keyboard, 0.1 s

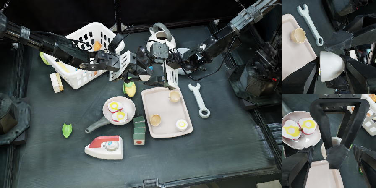R 16 757 716, -79 59 19, 0 -31 95, 53. L 21 762 718, 89 42 15, 45 -85 -27, 26. Camera 927, 0 77 64, 100 0 0

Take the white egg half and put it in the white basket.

R> d8 r4 s1 L> a3 r2 w1 j1 x7
